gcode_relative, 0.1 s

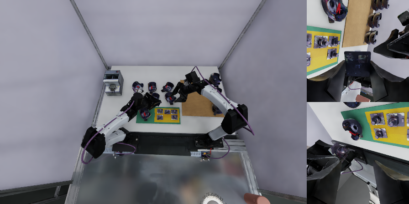R 265 -41 199, 15 63 -76, -36 -68 -64, 57. L 237 72 178, 62 -66 -43, 17 -41 89, 40. Camera -182 57 966, 47 5 -88, 4 -100 -3

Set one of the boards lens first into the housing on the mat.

T1 G91 G1 X-1.4 Y1.9 Z-0.1 A-3.3 B-4.5 C3.2 S68.7
T2 G91 G1 X-2.8 Y14.2 Z-6.6 A5.3 B1.3 C1.7 S28.5
